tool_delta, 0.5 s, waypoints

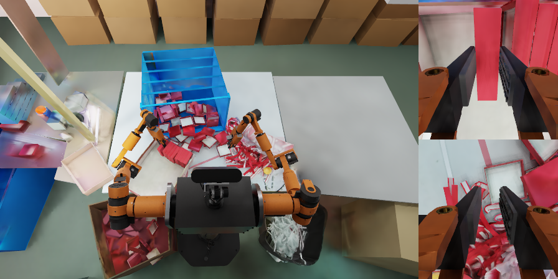R 165 1333 650, -20 98 -1, -11 -1 99, 19. L -281 1312 642, 14 99 -8, 84 -16 -52, 21. Camera 1507, 2 89 46, 100 -2 0

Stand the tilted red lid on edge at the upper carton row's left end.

R500500500500500500501 L501498507500499500498
